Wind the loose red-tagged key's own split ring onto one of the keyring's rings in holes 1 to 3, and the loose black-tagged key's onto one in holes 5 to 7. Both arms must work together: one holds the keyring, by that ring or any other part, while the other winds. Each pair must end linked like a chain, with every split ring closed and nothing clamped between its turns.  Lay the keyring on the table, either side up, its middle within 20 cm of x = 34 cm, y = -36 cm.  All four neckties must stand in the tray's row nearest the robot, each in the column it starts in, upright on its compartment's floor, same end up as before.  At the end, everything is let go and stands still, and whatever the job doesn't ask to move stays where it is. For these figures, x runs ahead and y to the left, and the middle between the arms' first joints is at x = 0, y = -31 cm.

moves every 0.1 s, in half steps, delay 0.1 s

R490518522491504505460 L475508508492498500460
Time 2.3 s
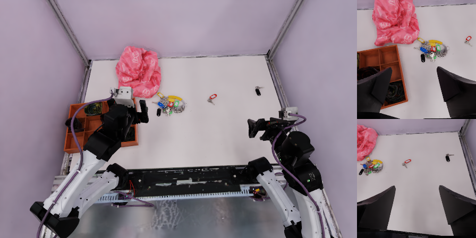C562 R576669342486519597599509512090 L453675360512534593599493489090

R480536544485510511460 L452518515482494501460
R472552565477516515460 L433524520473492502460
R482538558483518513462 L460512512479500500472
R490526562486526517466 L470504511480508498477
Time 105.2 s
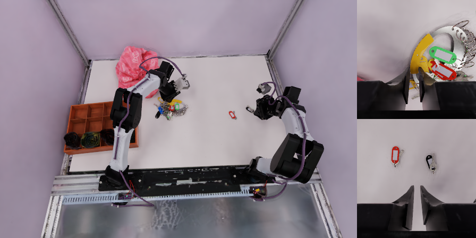C562 R592714374465572560587501550015 L487734405540591513527502404017

L509502510501510498490
L503502510501506496490
L501502510501504496490
L501502510
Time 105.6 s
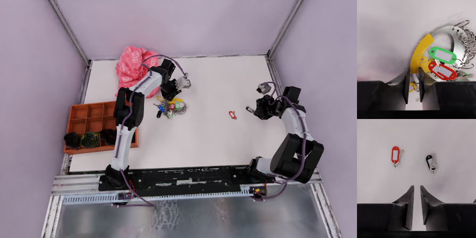C562 R592714374465572560587501550015 L487734407540591512525502403017

L505500509503504495490
L505500509503504495490
L505500509503504495490
L505500509503504495490
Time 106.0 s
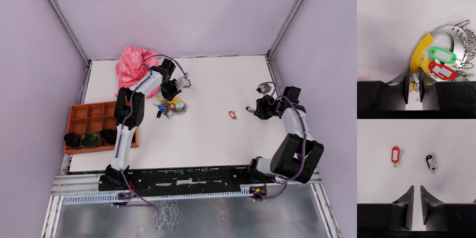C562 R592714374465572560587501550015 L487734407540591512525502403017

L505500509503504495490
L505500509503504495490
L505498509505504494490
L505496509504504493490
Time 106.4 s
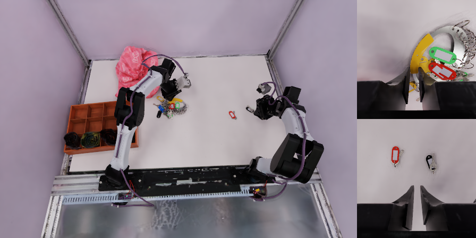C562 R592714374465572560587501550015 L487734407540591511524501403017

L505492509504504493490
L505488509503504491490
L506482506503502489490
L506478505505500488490
L506472500505494488490
L506468494505488488490
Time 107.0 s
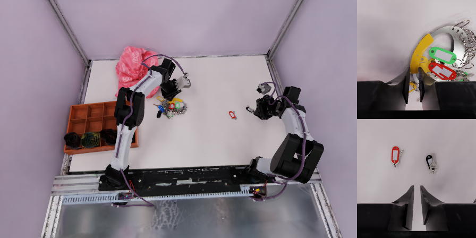C562 R592714374465572560587501550015 L487734407540591511524501403017

L505468488505480490490
L505468482503474491490
L501468477502468493490
L502468472502464493490
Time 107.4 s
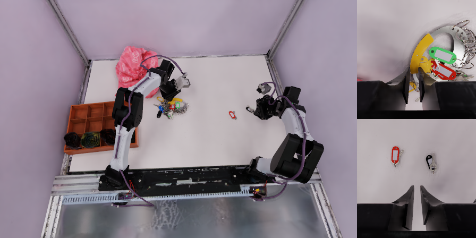C562 R592714374465572560587501550015 L487734406541590517533503406017

L503468468501462496490
L506468465501462496490
L507470462501460496490
L508470458503458495490
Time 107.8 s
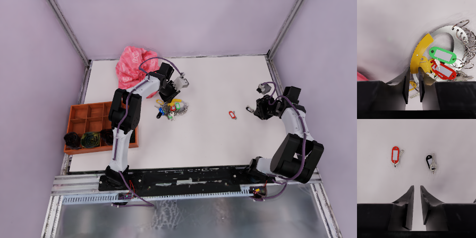C562 R592714374465572560587501550015 L485734403537590524548504412017

L509470453500456494490
L510470451502454493490
L512470450502452493490
L513472446501448491490
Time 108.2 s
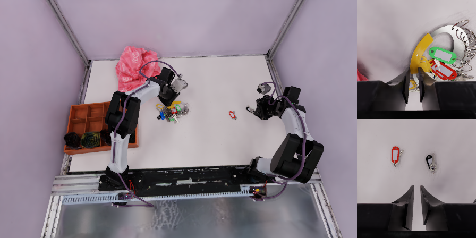C562 R592714374465572560587501550015 L484734397530590531565505424017

L513472446501446491490
L513472446503444491490
L514474443503444491490
L513474442503442491490
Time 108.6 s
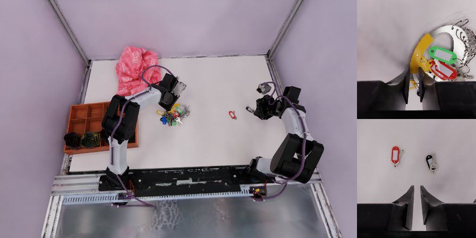C562 R592714374465572560587501550015 L484734390521590538581506442017

L515474441503442491490
L515474441503442491490
L515474441503442491490
L515474439503442491490
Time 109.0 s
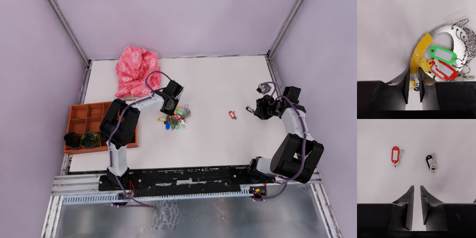C562 R592714374465572560587501550015 L485734384509590543593507465017

L516476435503442491490
L515476433503442491490
L516476430503442491490
L516478428501442489490
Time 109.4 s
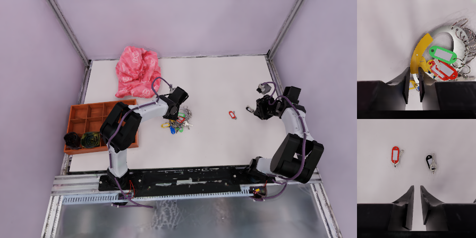C562 R592714374465572560587501550015 L487733376498589546599508489017

L516478428501442489490
L516478428501442489490
L518478428501442489490
L521478427501442489490
